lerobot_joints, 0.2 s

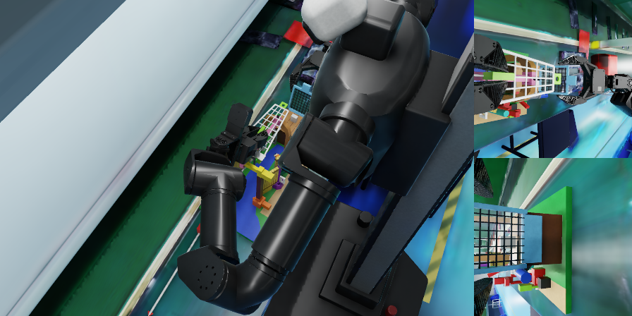R joints -7 -86 67 -94 147 44 -31, 205 -257 120, 11 86 -50, -99 12 -1, 92. L joints -18 65 -48 -136 32 23 -38, 236 -2 229, -10 -86 -50, -99 12 0, 9. Camera -68 731 1265, 26 -50 -83, -89 -46 0
{"right_j1.pos": -6.6, "right_j2.pos": -86.0, "right_j3.pos": 66.9, "right_j4.pos": -94.2, "right_j5.pos": 147.2, "right_j6.pos": 43.6, "right_j7.pos": -31.2, "right_grip.pos": 100, "left_j1.pos": -18.0, "left_j2.pos": 65.3, "left_j3.pos": -47.6, "left_j4.pos": -136.5, "left_j5.pos": 31.6, "left_j6.pos": 22.8, "left_j7.pos": -38.4, "left_grip.pos": 10}

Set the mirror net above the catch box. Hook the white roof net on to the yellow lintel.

{"right_j1.pos": -6.4, "right_j2.pos": -86.7, "right_j3.pos": 67.1, "right_j4.pos": -93.8, "right_j5.pos": 146.5, "right_j6.pos": 44.5, "right_j7.pos": -31.8, "right_grip.pos": 100, "left_j1.pos": -18.0, "left_j2.pos": 65.3, "left_j3.pos": -47.6, "left_j4.pos": -136.5, "left_j5.pos": 31.6, "left_j6.pos": 22.8, "left_j7.pos": -38.4, "left_grip.pos": 0}
